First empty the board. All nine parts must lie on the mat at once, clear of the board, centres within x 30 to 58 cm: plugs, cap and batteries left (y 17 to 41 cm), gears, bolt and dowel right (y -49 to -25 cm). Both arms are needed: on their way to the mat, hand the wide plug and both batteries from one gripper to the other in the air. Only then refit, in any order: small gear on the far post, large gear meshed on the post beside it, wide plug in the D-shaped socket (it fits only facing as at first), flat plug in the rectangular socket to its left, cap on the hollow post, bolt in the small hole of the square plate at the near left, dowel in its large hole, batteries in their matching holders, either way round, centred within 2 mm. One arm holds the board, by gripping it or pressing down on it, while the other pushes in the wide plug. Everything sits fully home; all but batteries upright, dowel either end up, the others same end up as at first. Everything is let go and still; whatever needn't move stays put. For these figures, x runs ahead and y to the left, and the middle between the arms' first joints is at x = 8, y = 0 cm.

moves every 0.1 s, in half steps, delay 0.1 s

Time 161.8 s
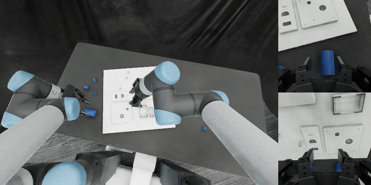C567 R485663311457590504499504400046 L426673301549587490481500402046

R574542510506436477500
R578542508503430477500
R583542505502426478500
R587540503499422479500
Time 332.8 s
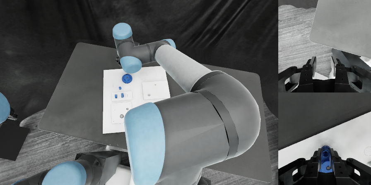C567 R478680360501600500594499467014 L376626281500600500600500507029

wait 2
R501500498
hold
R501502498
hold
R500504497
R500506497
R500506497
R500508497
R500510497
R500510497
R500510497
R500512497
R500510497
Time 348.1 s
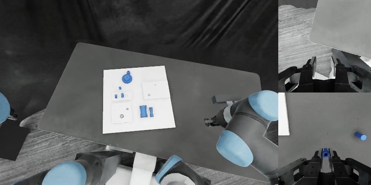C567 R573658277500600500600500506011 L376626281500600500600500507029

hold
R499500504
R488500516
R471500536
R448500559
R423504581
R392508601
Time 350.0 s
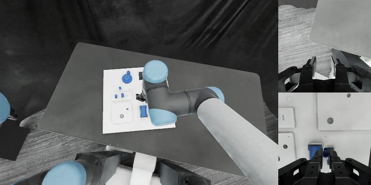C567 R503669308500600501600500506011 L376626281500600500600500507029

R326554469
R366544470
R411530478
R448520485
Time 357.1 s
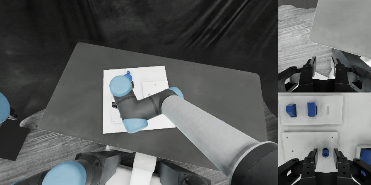C567 R478683303500600500600500506030 L376626281500600500600500507029

R500480500
R499464502
R500450503
R508442503
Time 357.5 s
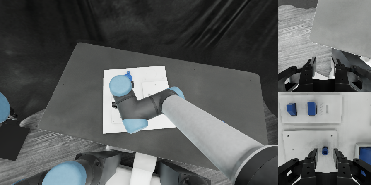C567 R478681302500600500600500506030 L376626281500600500600500507029

R516440502
R526446500
R532454498
R527466498
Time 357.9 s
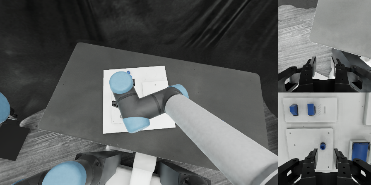C567 R480675302500600500600500506030 L376626281500600500600500507029

R518478499
R510488500
R504494501
R502496501
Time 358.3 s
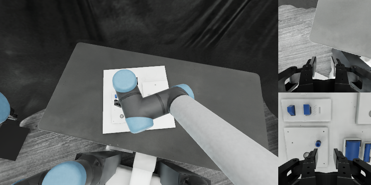C567 R482672302500600500600500506030 L376626281500600500600500507029

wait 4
R509500505
R534500515
R572500529
R620498542
R668498552
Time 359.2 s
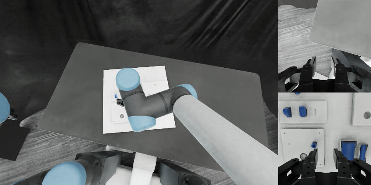C567 R486671304500600500600500506030 L376626281500600500600500507029

R715498554
R756498545
R707498532
R728500515
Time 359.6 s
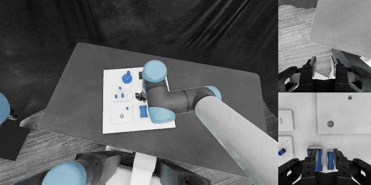C567 R510671310500600500600500506030 L376626281500600500600500507029

R746500496
R775502476
R720502473
R729502452
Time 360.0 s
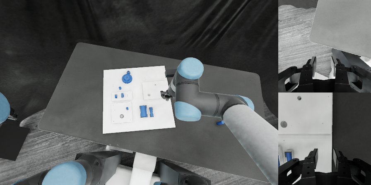C567 R539671311500600500600500506030 L376626281500600500600500507029

R728504431
R737506407
R685506422
R676506407
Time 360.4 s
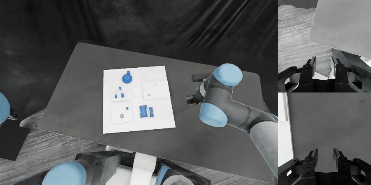C567 R567671304500600500600500506030 L376626281500600500600500507029

R661506400
R651508393
R636508393
R611508405
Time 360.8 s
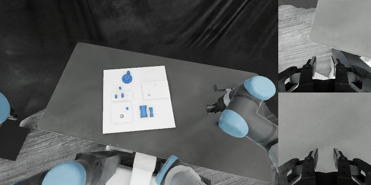C567 R587672293500600500600500506030 L376626281500600500600500507029

R581506427
R551504451
R528502471
R514502486
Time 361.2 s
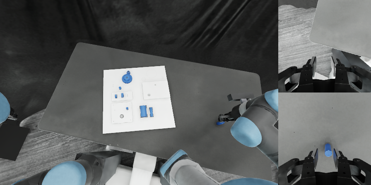C567 R598672283500600501600500506030 L376626281500600500600500507029

R506502492
R502502497
hold
hold
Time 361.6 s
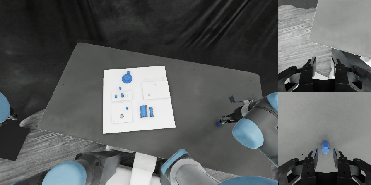C567 R600672282500600501600500506030 L376626281500600500600500507029

hold
R500502500
R500504500
R500506500
R500508500
R499510502
R499510502
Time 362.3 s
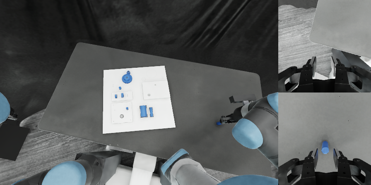C567 R600673282500600501600500506030 L376626281500600500600500507029

R497510500
R498510499
R498510499
R498510499
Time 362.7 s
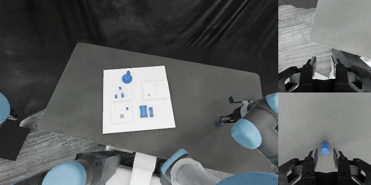C567 R600674282500600501600500506030 L376626281500600500600500507029

R499510502
R499510502
R499510502
R499508502
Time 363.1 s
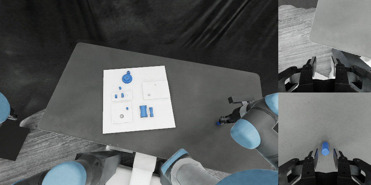C567 R600675282500600501600500506030 L376626281500600500600500507029

R497508500
R497508500
R497510500
R497510500
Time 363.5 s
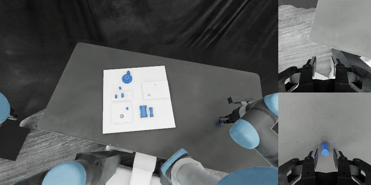C567 R600676282500600501600500506030 L376626281500600500600500507029

R497510500
R497510500
R499510502
R499510502
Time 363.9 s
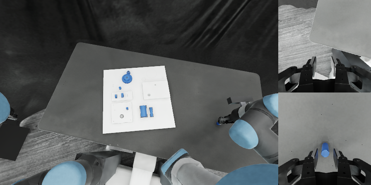C567 R600677282500600501600500506030 L376626281500600500600500507029

R499510502
R497510500
R497510500
R497510500
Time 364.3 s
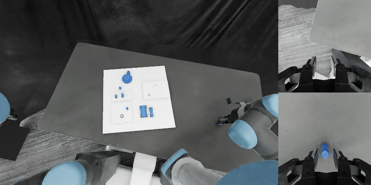C567 R600678282500600501600500506030 L376626281500600500600500507029

R497510500
R497510500
R497510500
R497510500
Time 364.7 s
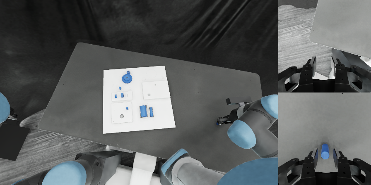C567 R600679282500600501600500506030 L376626281500600500600500507029

R499510502
R499510502
R499510502
R497510500
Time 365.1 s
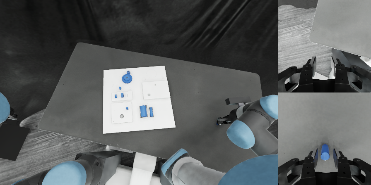C567 R600680282500600501600500506030 L376626281500600500600500507029

R497510500
R497510500
R497510500
R497510500
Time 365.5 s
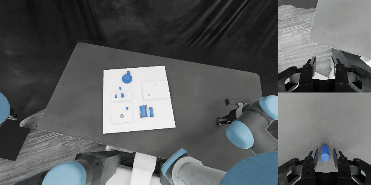C567 R600681282500600501600500506030 L376626281500600500600500507029

R497508500
R499508502
R499510502
R499510502
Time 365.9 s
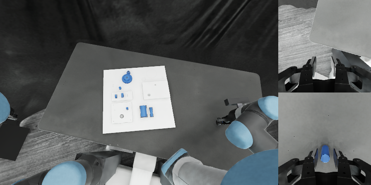C567 R600682282500600501600500506030 L376626281500600500600500507029

R497510500
R497510500
R497508500
R497506500
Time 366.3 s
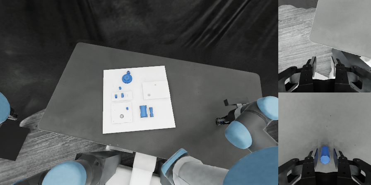C567 R600683282500600501600500506030 L376626281500600500600500507029

R497504500
hold
hold
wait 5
R500500500499500502470
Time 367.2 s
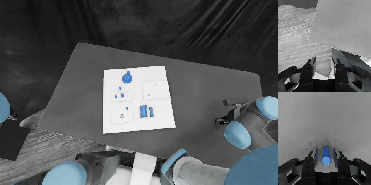C567 R599684282500600501600500506030 L376626281500600500600500507029

R500500500499500502470
R502498501500500500470
hold
R503496502498500499480
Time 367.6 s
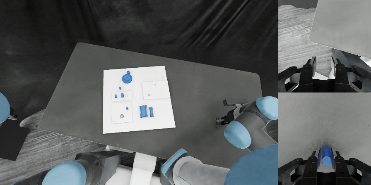C567 R599684282499600500600501506017 L376626281500600500600500507029

R503496502498500499485
R504486501500500500485
R503478500500500500485
R501454498
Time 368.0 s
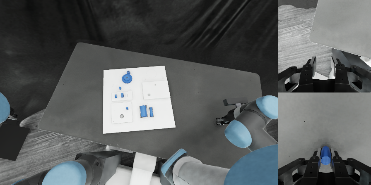C567 R599683282500600500600500506015 L376626281500600500600500507029

R500434500
R500416500
R500406500
R492396501
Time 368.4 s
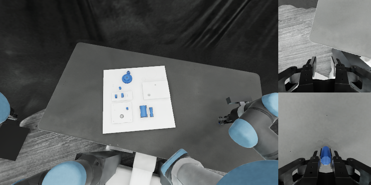C567 R599677282499600500600501506015 L376626281500600500600500507029

R483390502
R473398502
R465408503
R470434502
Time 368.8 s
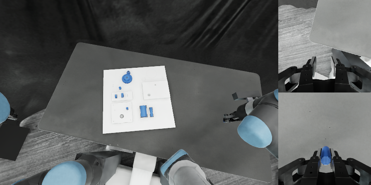C567 R598664282499600500600501506015 L376626281500600500600500507029

R477458500
R487476500
R493488499
R497494500
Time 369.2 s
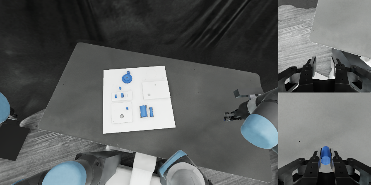C567 R595658282499600500600501506015 L376626281500600500600500507029

hold
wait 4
R496502505
R485502516
R465504534
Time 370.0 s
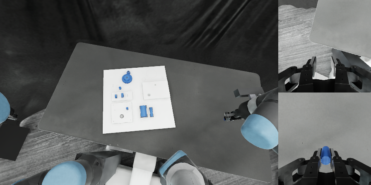C567 R594657282500600500600500506015 L376626281500600500600500507029

R439508554
R409512576
R378516592
R344520603
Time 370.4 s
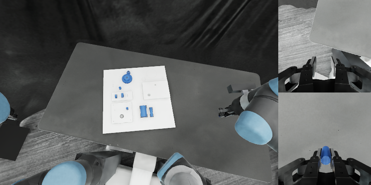C567 R588658288500600500600500506015 L376626281500600500600500507029

R310524607
R279528605
R249532594
R298526567
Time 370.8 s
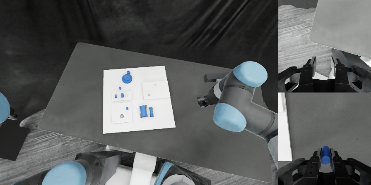C567 R570660299500600500600500506015 L376626281500600500600500507029

R280530552501500498490
R261534535
R231540517
R283534506
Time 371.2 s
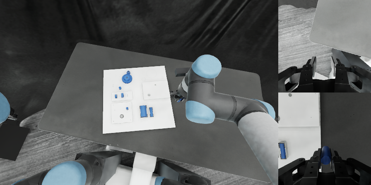C567 R539664309500600501600500506015 L376626281500600500600500507029

R271538486
R266540467
R252544449
R305536453
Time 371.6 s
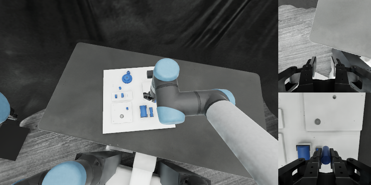C567 R511668308500600501600500506015 L376626281500600500600500507029

R312536440
R326534433
R335534428
R357532430
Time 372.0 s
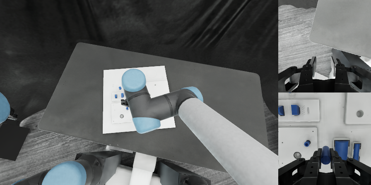C567 R487672301500600501600500506015 L376626281500600500600500507029

R390526443
R429518461
R460512476
R482508488
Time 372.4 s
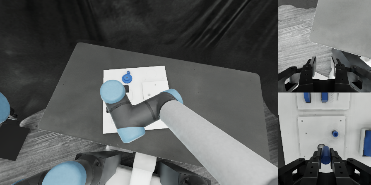C567 R472675294500600501600500506015 L376626281500600500600500507029

R492506494
R497504498
R500504500
hold
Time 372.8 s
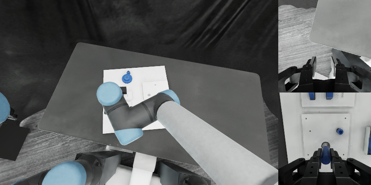C567 R470675293500600501600500506015 L376626281500600500600500507029

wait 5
R500502500
R500504500
R500506500
R501508498
R501508498
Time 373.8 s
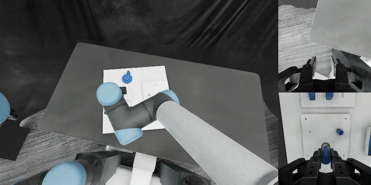C567 R470676293500600501600500506015 L376626281500600500600500507029

R501510496
R501510496
R501512496
R502512494
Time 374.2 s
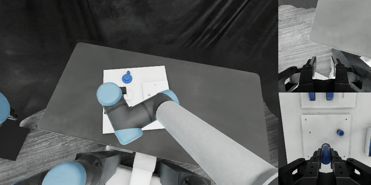C567 R470676294500600501600500506015 L376626281500600500600500507029

R502512494
R502512494
R502512494
R502510494
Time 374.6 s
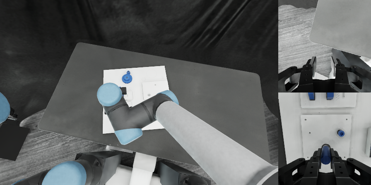C567 R470677294500600501600500506015 L376626281500600500600500507029

R502510494
R502512494
R502512494
R502512494
